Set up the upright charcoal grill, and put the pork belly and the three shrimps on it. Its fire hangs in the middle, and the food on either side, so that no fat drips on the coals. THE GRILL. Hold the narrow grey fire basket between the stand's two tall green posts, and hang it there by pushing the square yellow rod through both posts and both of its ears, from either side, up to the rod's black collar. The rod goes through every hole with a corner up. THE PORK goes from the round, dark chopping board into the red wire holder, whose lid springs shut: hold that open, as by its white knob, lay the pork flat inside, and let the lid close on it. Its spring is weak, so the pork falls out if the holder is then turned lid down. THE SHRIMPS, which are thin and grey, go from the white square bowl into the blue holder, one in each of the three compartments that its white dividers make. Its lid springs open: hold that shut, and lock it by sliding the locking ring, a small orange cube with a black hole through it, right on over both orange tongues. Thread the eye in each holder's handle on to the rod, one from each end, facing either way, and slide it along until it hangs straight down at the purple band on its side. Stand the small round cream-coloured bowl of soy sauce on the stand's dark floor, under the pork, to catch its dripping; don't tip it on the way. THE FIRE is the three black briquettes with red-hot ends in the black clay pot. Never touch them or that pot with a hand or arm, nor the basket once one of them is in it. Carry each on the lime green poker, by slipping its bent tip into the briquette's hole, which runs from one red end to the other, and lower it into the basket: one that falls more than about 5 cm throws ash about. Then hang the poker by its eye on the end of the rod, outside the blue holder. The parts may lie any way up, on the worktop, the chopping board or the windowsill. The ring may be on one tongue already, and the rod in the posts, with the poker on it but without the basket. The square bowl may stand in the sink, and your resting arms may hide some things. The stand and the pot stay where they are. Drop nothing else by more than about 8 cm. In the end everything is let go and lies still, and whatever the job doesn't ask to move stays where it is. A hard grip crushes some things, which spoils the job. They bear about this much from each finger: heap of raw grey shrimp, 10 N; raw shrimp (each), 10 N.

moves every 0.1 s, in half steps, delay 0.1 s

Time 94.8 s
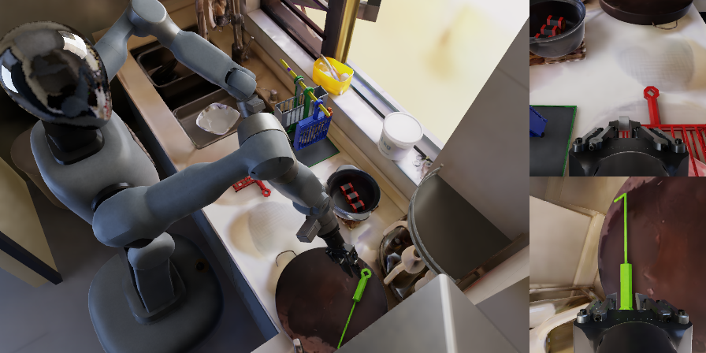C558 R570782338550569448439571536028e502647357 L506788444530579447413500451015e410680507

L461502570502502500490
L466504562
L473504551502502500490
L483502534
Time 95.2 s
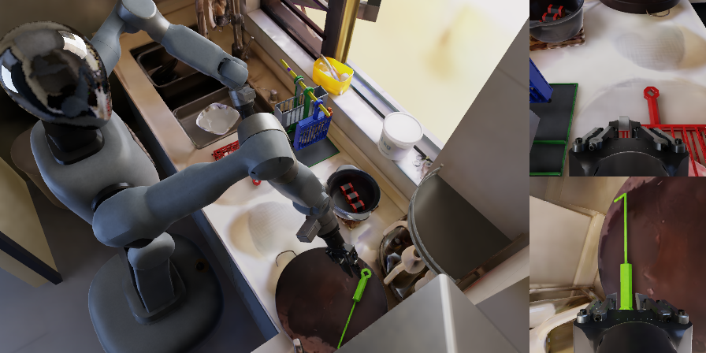C558 R570782338550569448439571536028e502647357 L499788456529579446412500453015e402680510

L489504527
L494504517500500502519
L497504512500500502519
L501504508502500500516
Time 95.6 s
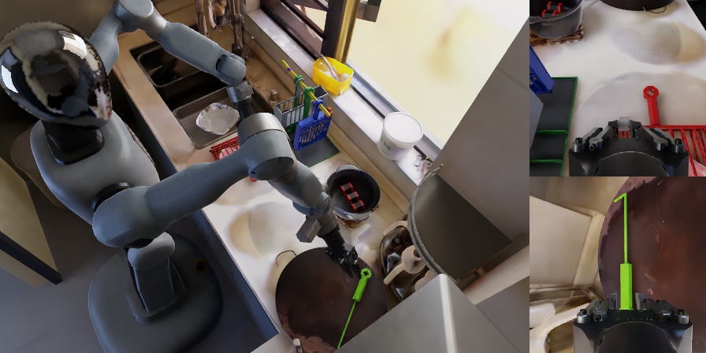C558 R570782338550569448439571536028e502647357 L497788459528579446411500454023e400679511

L498504502502500500505
hold
hold
hold
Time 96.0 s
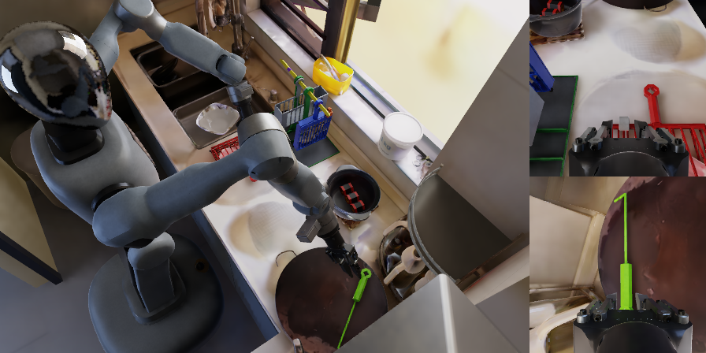C558 R570782338550569448439571536028e502647357 L497788460528580446411500454033e400679511

L495484511502498500500
L488466517504496498500
L485474487515484486500e437484516
L481496450526472477500
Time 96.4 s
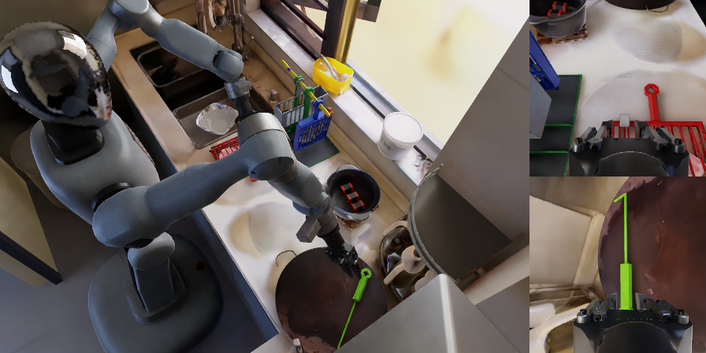C558 R570782338550569448439571536028e502647357 L497785463533581451414505449033e396677512

L465500415530476479500
L467496417532480481500
L475490432538484482500
L474492442543486488500
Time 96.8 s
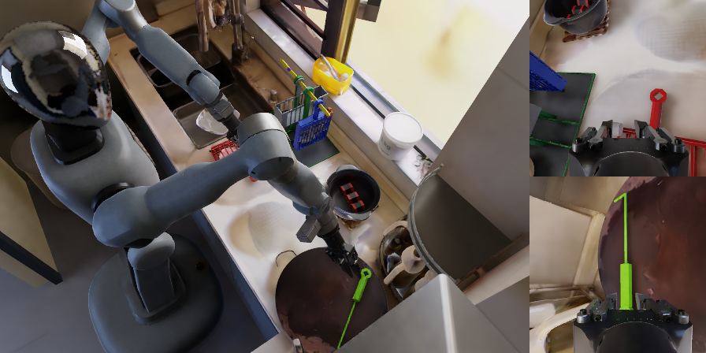C558 R570782338550569448439571536028e502647357 L494785455553583482429532437033e391676513

L477488454545494491500e609468461
L476490466550498493500e651416422
L470504483554500493500
L460522482550504493500
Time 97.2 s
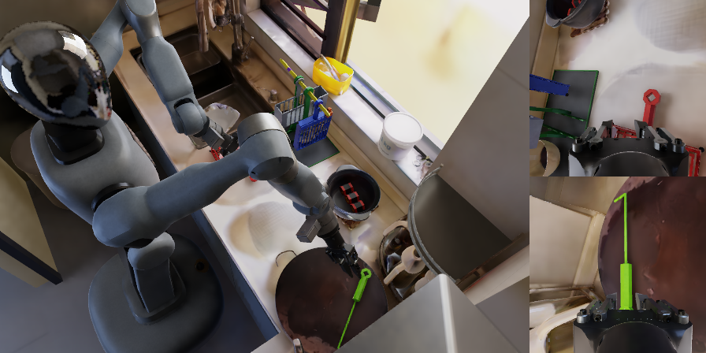C558 R570782338550569448439571536028e502647357 L490783448560579515437557448033e412671503

L451544477536506496500e620520412
L451550475528508497500e602534415
L471530487516504498500
L485514493
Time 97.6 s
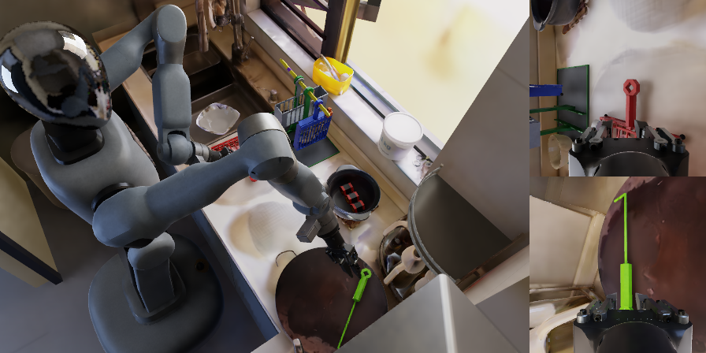C558 R570782338550569448439571536028e502647357 L482789445564570532438571466033e435673487

hold
hold
hold
R507510493 L508512501498500500496
R515518486500498498500 L516522502
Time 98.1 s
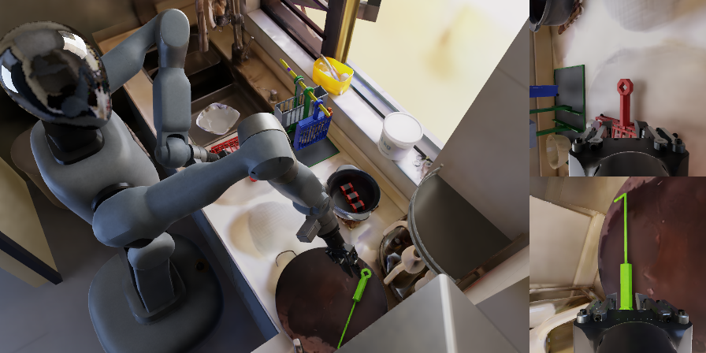C558 R571782338550569448439571535028e503648357 L482790444564570532438571467033e437674485

R518528480e521528470 L523530508500498502495e525492467
R521532474e522532464 L527534509e528490463
R516526480 L527522511
R511518489 L517516512
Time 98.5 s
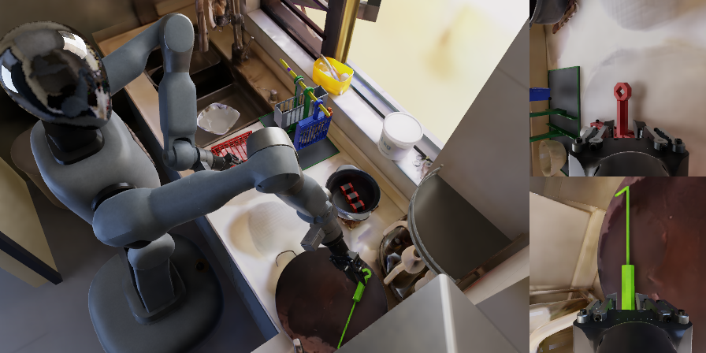C558 R574787334552569449439572535028e506653353 L486796445563571532437571467028e440674481

R506508497 L506508503
R502504498
R500502500502500500472 L500502498500500500472
R500502500502500500472 L500502498500500500472
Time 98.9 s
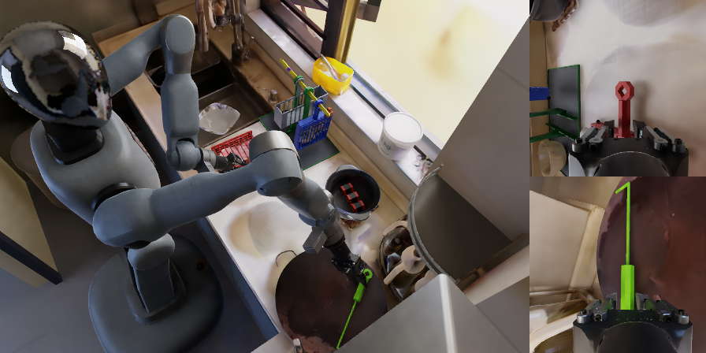C558 R576789333552569449440572535024e507654352 L488797446563571532438571467023e440675481

R498502500500500500481 L500500500500500500482
R498500500500500500480 L500500500498500500483
R498500500500500500480 L500500500498500500483
L500500500500500500483
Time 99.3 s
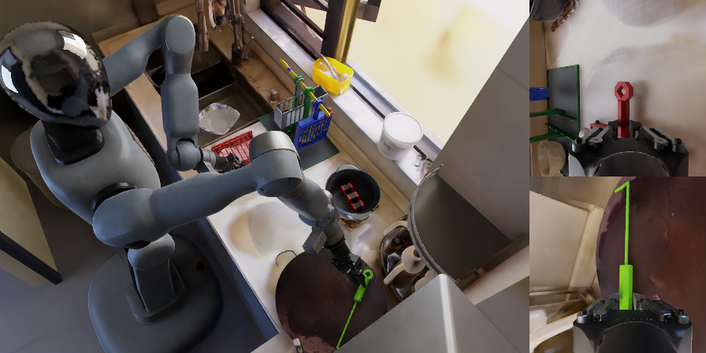C558 R576789333552569449440571535020e507654352 L488797446563571532438571466017e440675481

hold
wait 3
R500480500 L498478504487500493490
R502460500 L497458506475500486490
R494430521512494501490 L488426519458500478490
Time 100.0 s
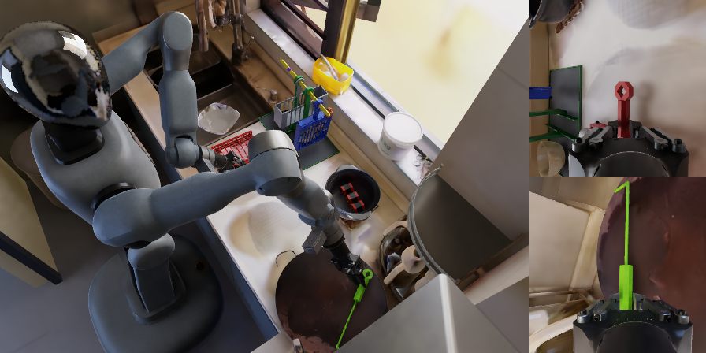C558 R575787333552569449440571535020e505651350 L488795447565571527440570462018e435672485

R482412540522488502490 L483406526447500471490
R465404568538480500490 L476396539447498471490
R451408589548474501490e423410353 L474400539447498471490
R449408594555474505490e416436326 L479400548451498473490e283474558
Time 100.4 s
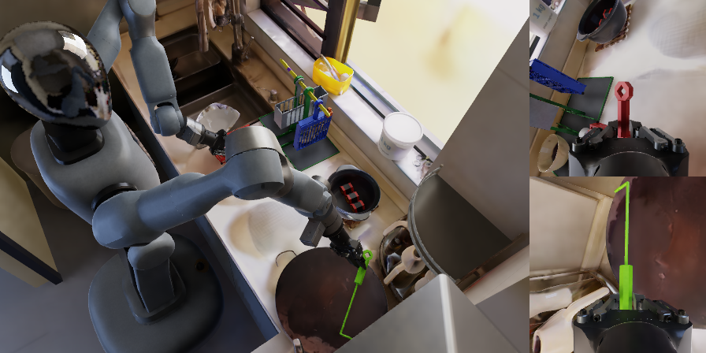C558 R572770344556577469435564541020e495635336 L485777452578562502453562437018e405661503

R460406599559472504490 L480406556455498474490e281494536
R481396594560472500490 L502416580469496475490
R491394589562472500490 L518430603482494478490
R509388586566470499490e441576333 L534436621490492479490
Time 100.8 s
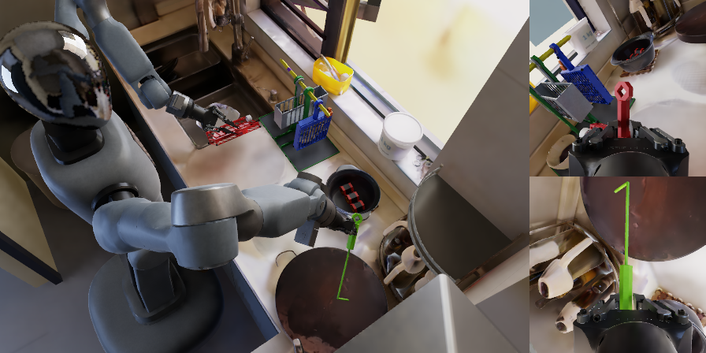C558 R565750364556582515424543549020e479630304 L482760464588547487463548421018e367659510

R520386580568470499490e462608345 L537440625492492481490
R525394586568474499490 L537442627492492481490e436530498
R521402590566476497490 L537442627492492481490e448536501
R504434604560480496490e531616453 L544446622488490479490
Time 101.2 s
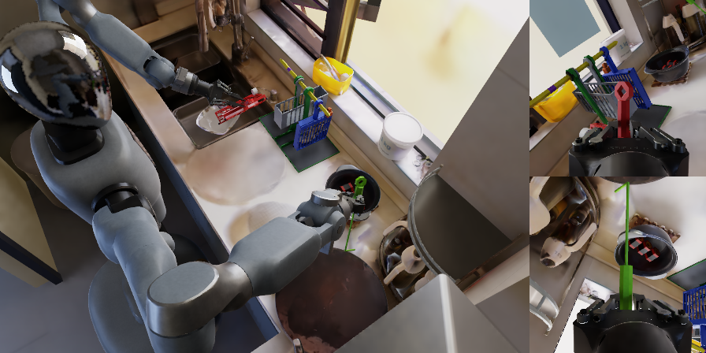C558 R567729383547562563413519546020e472646279 L488750486593535488472545415017e354663509

R493456613554484495490e546612475 L550448616484490478490
R478482605542486498490 L554470595474486477490
R481494588532490499490 L558484581465484475490e545554524
R484502562522494498490 L557500565466486477490e549564523
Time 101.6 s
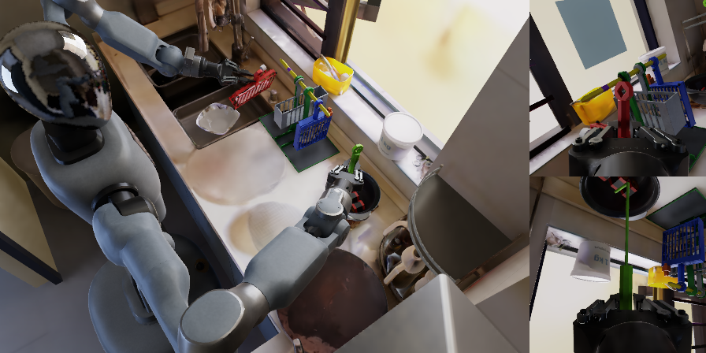C558 R565720404540534585409506540020e480663275 L498742506598518492486533407017e356669512

R488506543514496499490 L553504567468488479490
R493502529508498499490 L553508563470492483490
R496502521506498499490 L552508561475494486490e541560510
R499500508 L548510561479498488490e529568507
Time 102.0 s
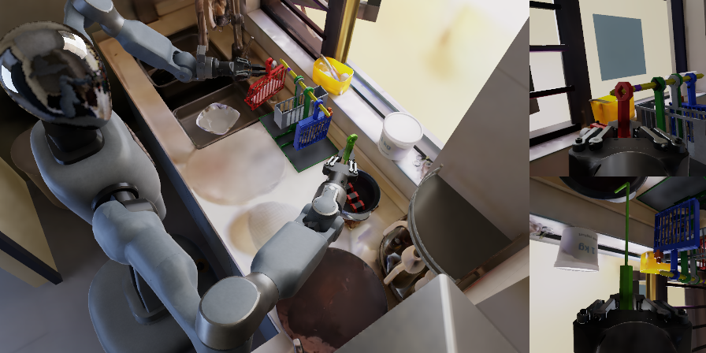C558 R562720413538525589408504538020e485663280 L508744518600504496496511401017e367679515

L544512562479502490490
L533506531489512495490
L524494500500520496490
L514488495502514496490e500526500
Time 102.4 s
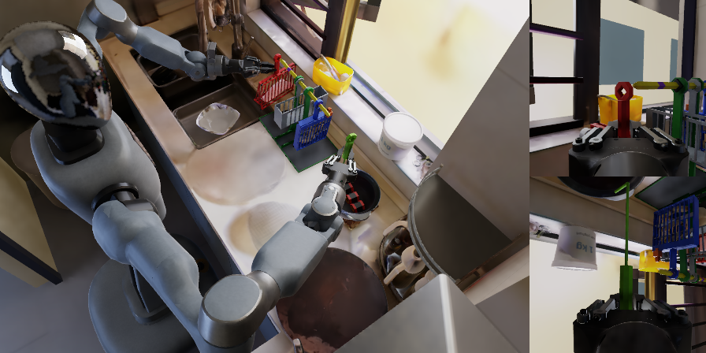C558 R562721414537524590407503538020e486663280 L516748524599500490490499401017e374689516

L507490505e490520501
L501490508
L502490504
L502488502
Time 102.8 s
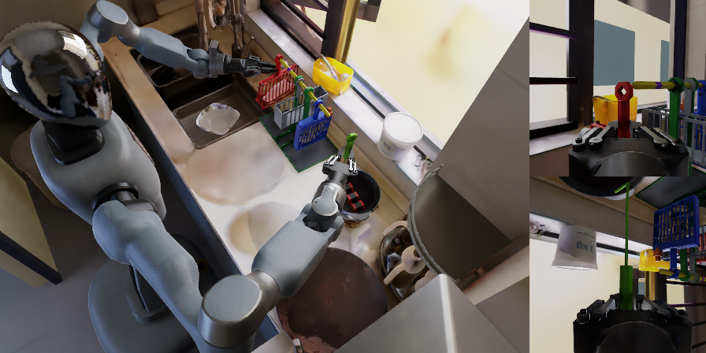C558 R562721413537524590407503538020e486663280 L517748524599499486486500401017e374692516

L502488500
L502492502
L502492500
L502494500
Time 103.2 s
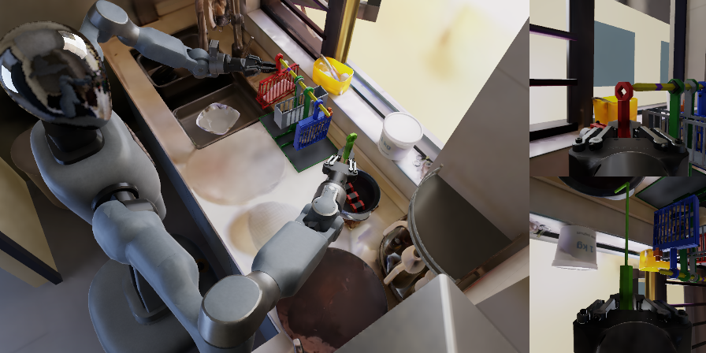C558 R562721413537524590407503538020e486663280 L517747524599499486486500401017e374692516

hold
hold
hold
L501496494
L503494490500498498490
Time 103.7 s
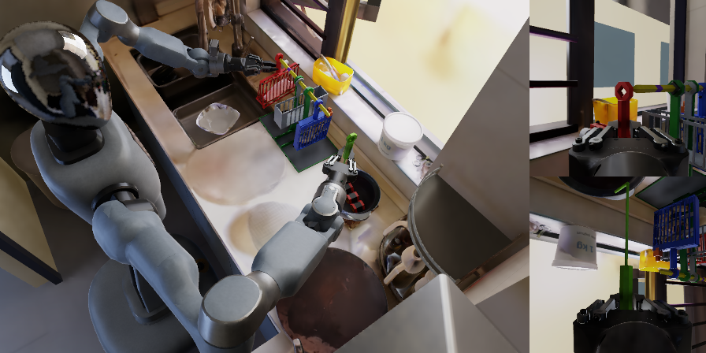C558 R562721413537524590407503538020e486663280 L517746524599498486486500401017e374692516

L504496483
L506500479500504500490e494516499
L510502477500508500490e498520500
L510502481500508500490
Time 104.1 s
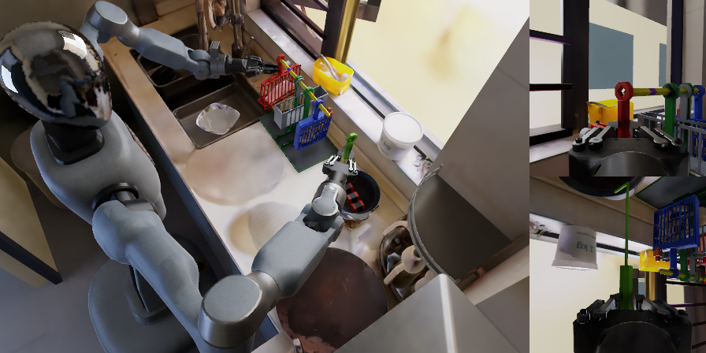C558 R562721413537524590407503538020e486663280 L518745521599497485485500401017e374693516

L515506472500508500490
L520506462500508500490
L522506460500508500490
L522504460500508502490
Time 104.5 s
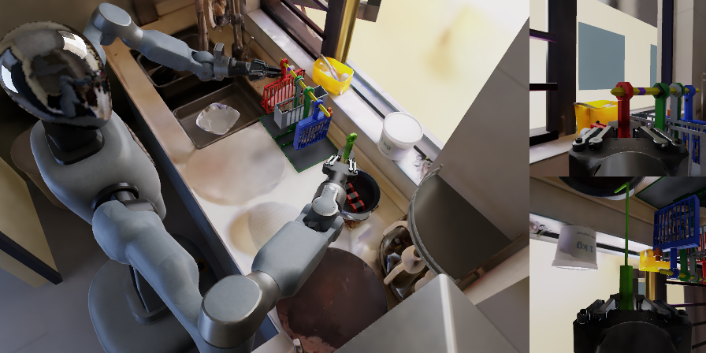C558 R562721413537524590407503538020e486663280 L522746515598497479479500402017e376695516

L520504464500508502490e512514499
L517504468500508500490e510516499
L510506481
L507506489
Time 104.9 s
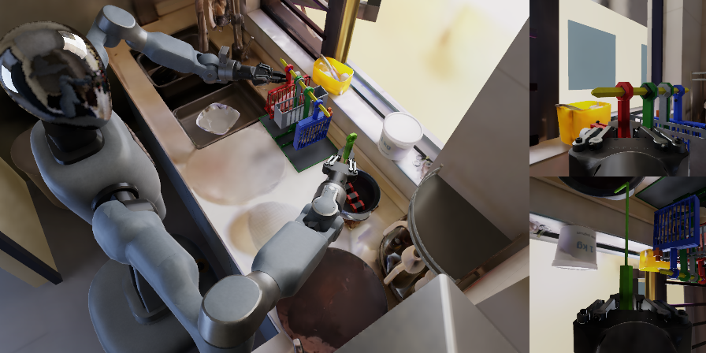C558 R562721413537524590407503538020e486663280 L526746508597497474474500403017e379697516

L502502496
hold
hold
hold
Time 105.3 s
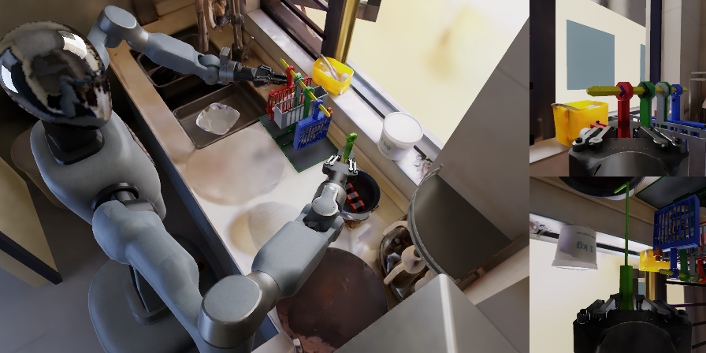C558 R562721413537524590407503538020e486663280 L526746507597497474474500403017e380697515

hold
R500514500 L498506502
R500528500 L498510504
R500552500502502500490 L498510504500500502516
R500566502 L500506500500502500516
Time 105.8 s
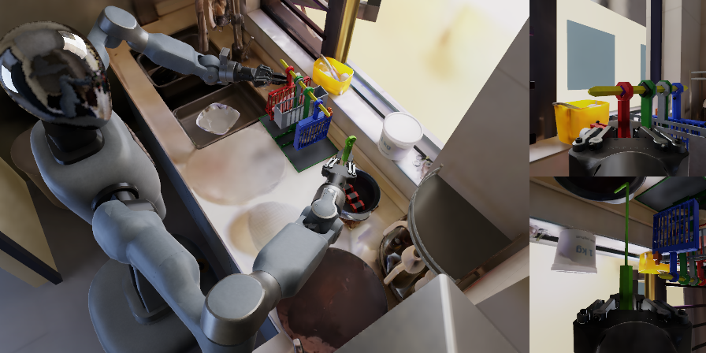C558 R562724413538523590408503538020e487664282 L526747507597497474474500403018e380697515

R498580500 L484504504500502500514
R500576500e526526519 L467512507500500502505
R502566500e521532512 L437502508
R502556498 L420490502
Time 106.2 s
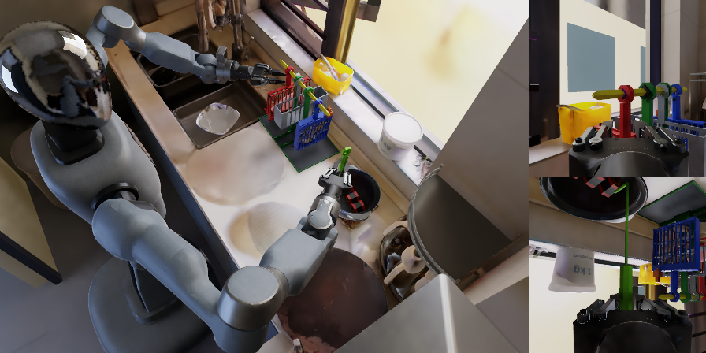C558 R562738414538523590408503538020e492667286 L521746509596496474474501403032e375696516

R502536498 L430466485514506519500
R500524500 L448452463529514533500
R502508502e499518494 L468426461540518538500
Re497520488 L474442462545520546500e451448489
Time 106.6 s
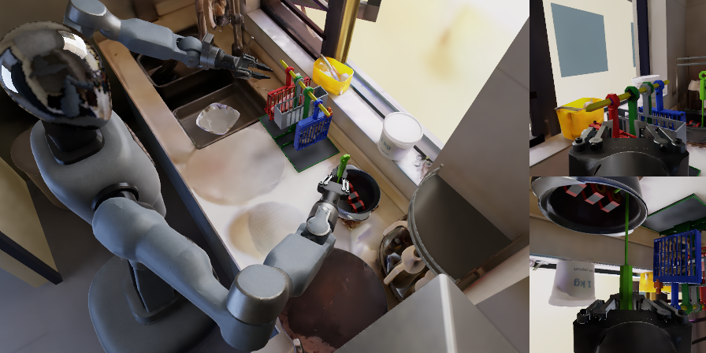C558 R562746414538523590408503538020e495670288 L508737506593521469466513407032e359685515

R504498498 L479448470547520550500e487450493
L484452478545520550500
L480444482537520553500
L477436486532520557500
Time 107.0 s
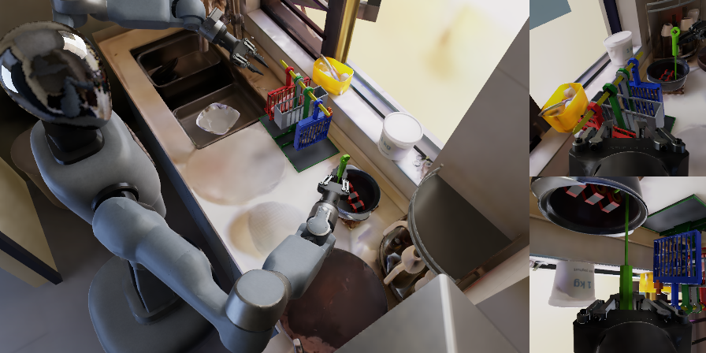C558 R562745413538523590408503538020e494672286 L504729501575558468448524418032e359674513

Re495512490 L473422495522520558500
Re495514490 L472420499514518557500
L481440512508508541500
L491460515507502525500e560430458
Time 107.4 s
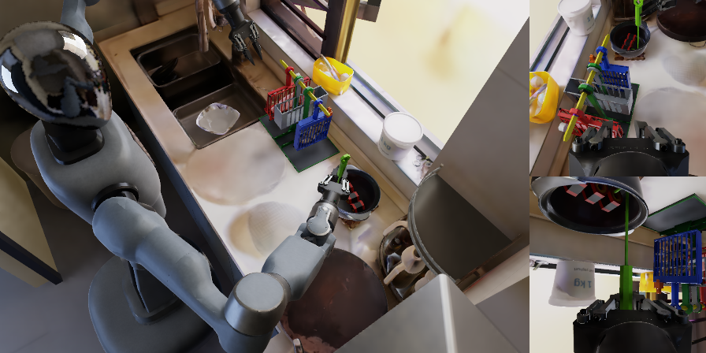C558 R562745413538523590408503538020e494674285 L498714496541585469428510431032e376654508

L491490515503498514500e530458475
L497498510
L495508507
L496508504
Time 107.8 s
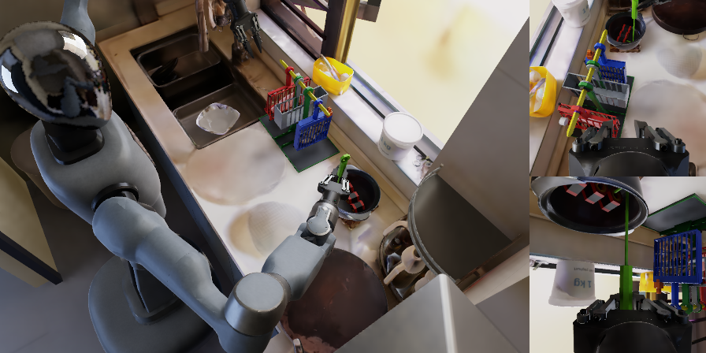C558 R562745414538523590408503538020e494674285 L498710498535589471427506432032e383646503

L496508504
L498506502
hold
hold
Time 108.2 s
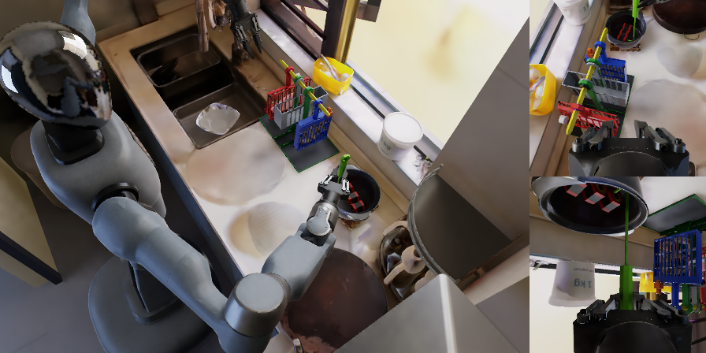C558 R562745413538523590408503538020e494674285 L497711498534589471427505432032e383646503

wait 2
R501500510
R504500518
R510498521
R520498520
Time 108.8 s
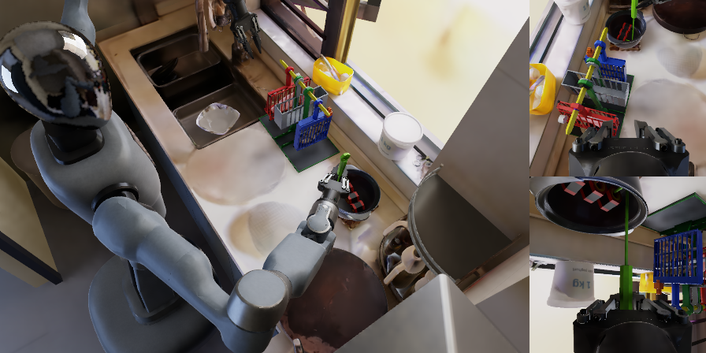C558 R563745415538523589408503539020e495674287 L497711498534589471427505432032e383646503

R530496517
R534496517e514512517
R525488510e504516502
R513482505502500498490
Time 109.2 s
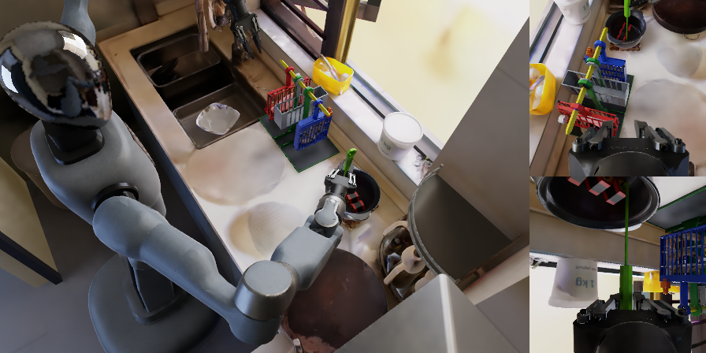C558 R568745419538523589408503539020e498674290 L497711498534589471427505432032e383646503

R496458498505500493490
R485440495505500489490
R479416494507500489490
R476406496507498489490
